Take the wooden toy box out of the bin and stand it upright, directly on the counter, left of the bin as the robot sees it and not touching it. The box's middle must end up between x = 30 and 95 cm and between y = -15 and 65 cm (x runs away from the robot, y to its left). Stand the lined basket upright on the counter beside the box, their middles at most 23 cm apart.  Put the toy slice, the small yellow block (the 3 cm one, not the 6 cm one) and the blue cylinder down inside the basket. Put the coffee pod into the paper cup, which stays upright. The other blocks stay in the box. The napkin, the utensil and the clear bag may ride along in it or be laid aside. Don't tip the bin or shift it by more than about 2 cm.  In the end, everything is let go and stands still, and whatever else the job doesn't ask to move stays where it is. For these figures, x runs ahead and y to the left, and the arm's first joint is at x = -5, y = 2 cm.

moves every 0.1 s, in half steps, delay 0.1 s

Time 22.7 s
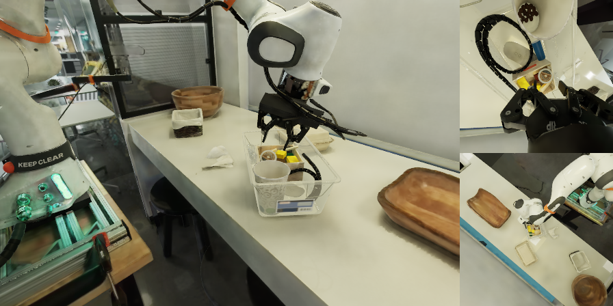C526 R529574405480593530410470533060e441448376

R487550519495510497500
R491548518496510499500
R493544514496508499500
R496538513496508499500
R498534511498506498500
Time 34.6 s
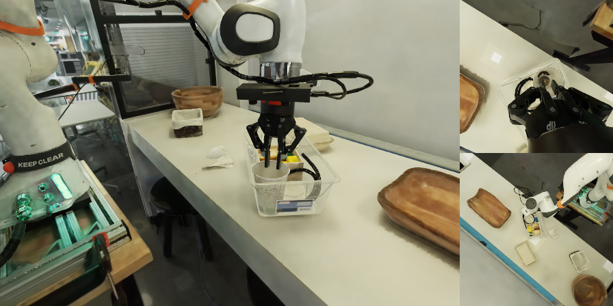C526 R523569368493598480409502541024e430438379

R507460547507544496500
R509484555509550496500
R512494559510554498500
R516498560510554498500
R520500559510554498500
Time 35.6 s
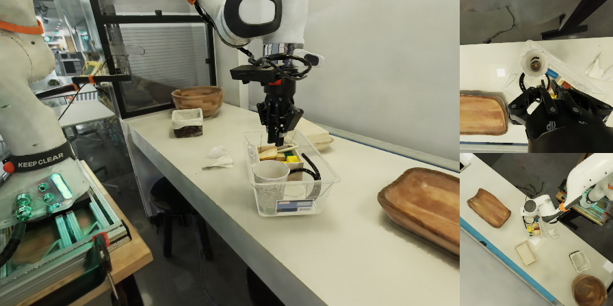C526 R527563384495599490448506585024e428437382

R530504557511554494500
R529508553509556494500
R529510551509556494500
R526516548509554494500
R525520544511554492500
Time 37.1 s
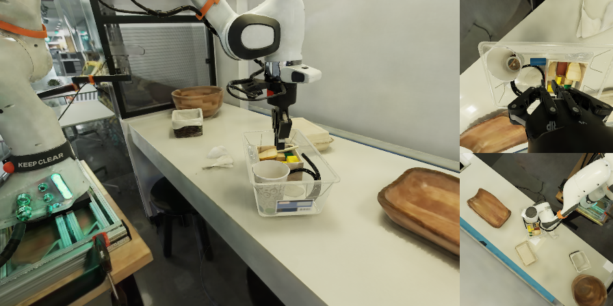C526 R532572397501600498497502600024e433441386

R511508514504504501500
R511504514504504501500
R511502514504504501500
R511502514504504501500
R508502511
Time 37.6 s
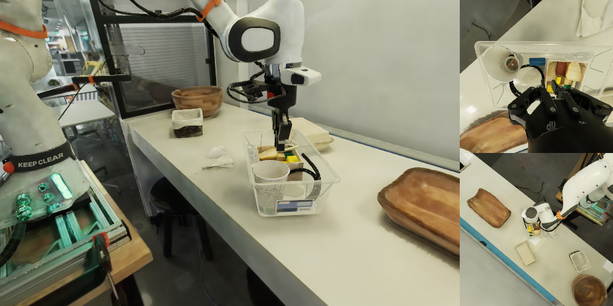C526 R533573398501600498498502600024e434442386

R505502507
hold
hold
hold
R496498499
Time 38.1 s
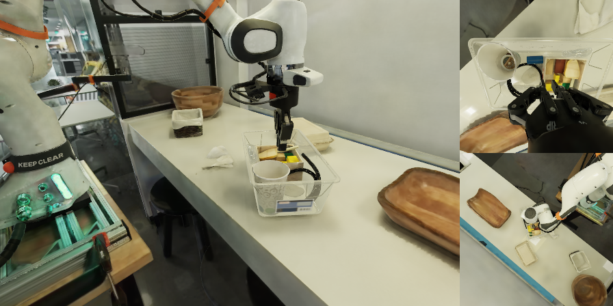C526 R534573399501600499499501600024e435443387

R496498499
hold
hold
R496526499
R496548499
R496554499
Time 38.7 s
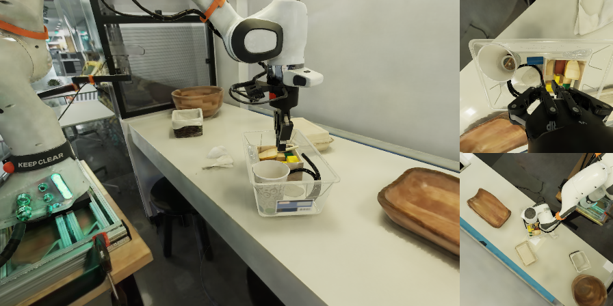C526 R533574399500600499499501600024e436443387

R500560500
R502556500
R504550501
R504542501
R507528503
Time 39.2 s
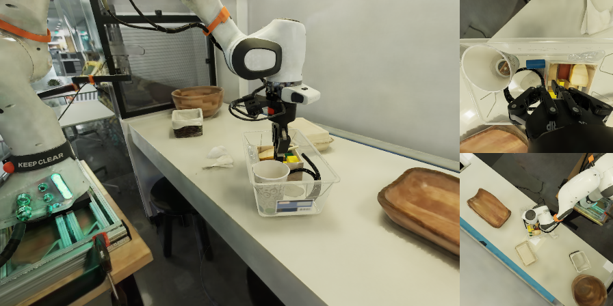C526 R532584399498600499500501600024e439447388

R507522503
R507520503
R507518505
R507522505
R507524505
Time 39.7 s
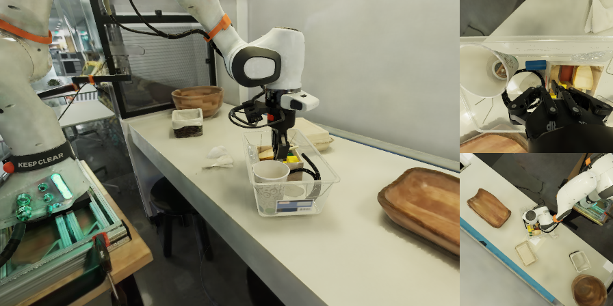C526 R532587398498600499500501600024e441449388

R509524504
R509518504
R509512504
R509506504
R509504504
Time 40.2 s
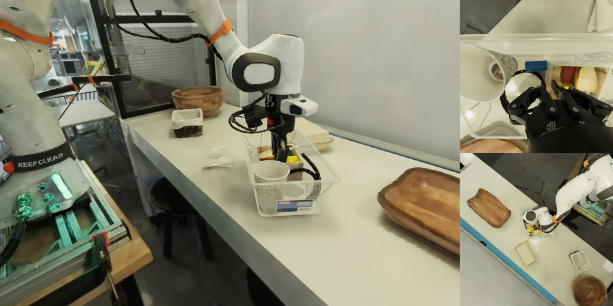C526 R532590398498600498500502600024e442450388

R505504505504500497476
R503502504504500499476
R500502502502500500479
R500500500502500500489
R500500498500500500495
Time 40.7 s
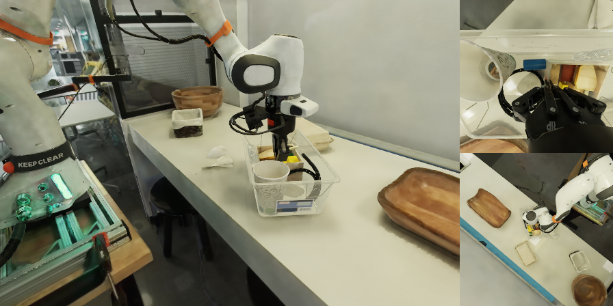C526 R533591399500600500500500600005e443451388

R500500498500500500495
R500500498500500500495
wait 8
R500496502
R500490508
R498466511
R496442513
R497414515
R493390516
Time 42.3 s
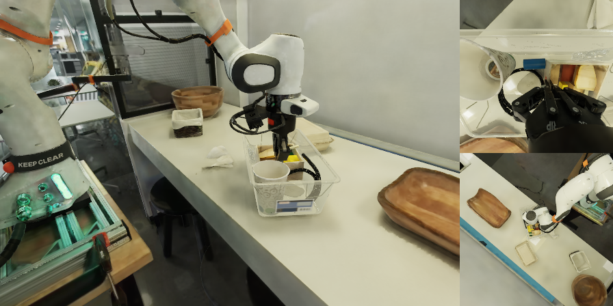C526 R533589400500600500500500600005e442450388

R491358514
R486336511
R480324514
R475320519
R461362540
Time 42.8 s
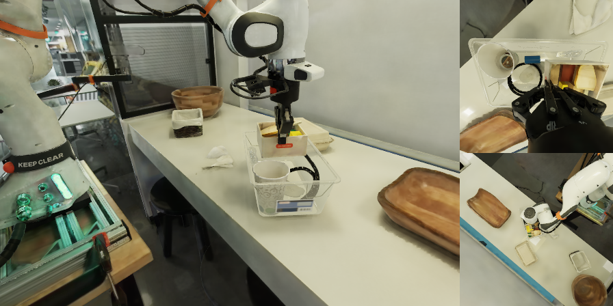C526 R534567402501600502499498600005e433441386

R449404561
R440442577495504503495
R446472558495504503495
R444484556492504502495
R442488556492504502495
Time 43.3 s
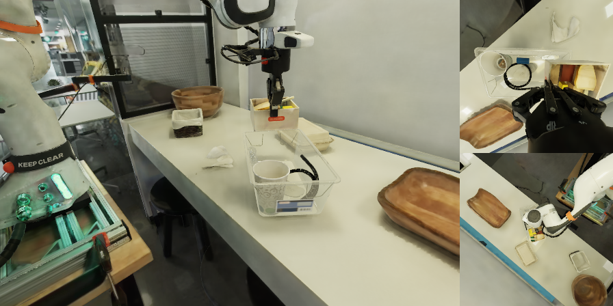C526 R530554414500600503498497600005e425436387

R440488565494506501495
R447484553494506499495
R448484557494506499495
R447484560495504497495
R444484568495504497495
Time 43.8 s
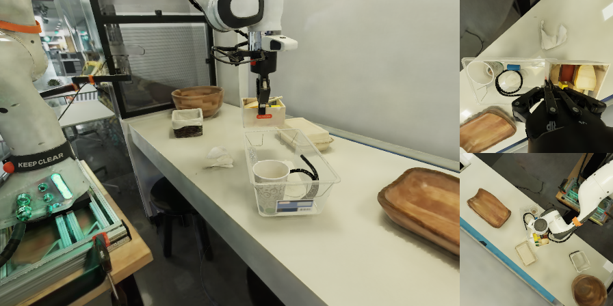C526 R522555426498600502499498600005e423435390

R451484553495504497495
R452484556495506495495
R451486559495506495495
R446486568495506495495
R453486552495504497495
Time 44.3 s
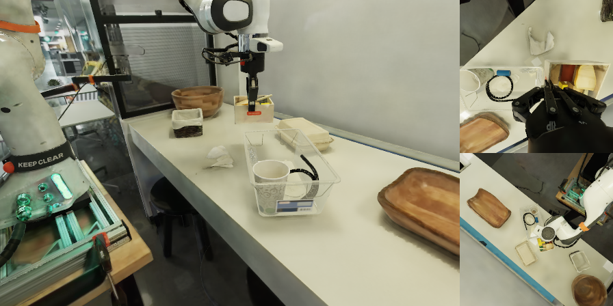C526 R515556439498600502500498600005e421434393

R454484556495504497495
R453486558495504495495
R450488567495506495495
R458488553495506495495
R456488556495506495495
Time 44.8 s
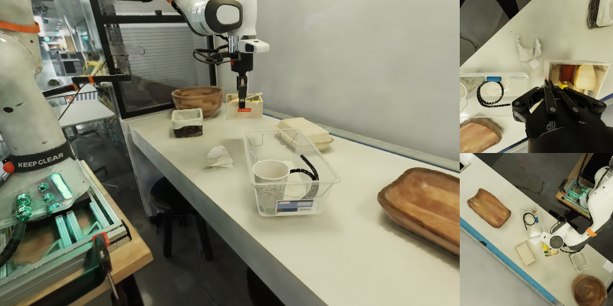C526 R508557453498600502500498600005e419434396

R457490560495504495495
R454494568495504495495
R462494555495504497495
R463496560495506497495
R466498564495506497495
